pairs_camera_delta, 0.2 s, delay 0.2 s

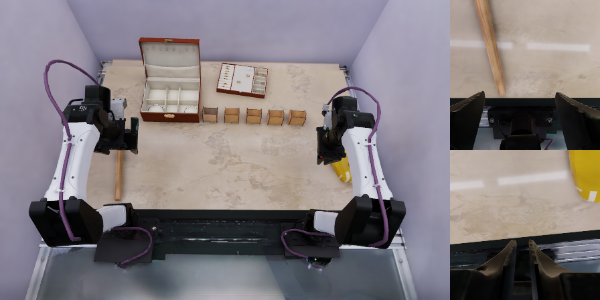R 314 31 901, 3 26 97, 100 8 -5, 16. L -327 -2 884, -1 17 99, 100 -3 1, 85. Camera 960, 2 -47 -88

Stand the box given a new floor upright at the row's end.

R: position x=-1 y=+7 z=-10 rotation rx=+0.9 ry=-0.7 rz=+1.9 grip=+1 | L: position x=-4 y=+18 z=+5 rotation rx=-4.1 ry=-1.5 rz=-0.6 grip=+1
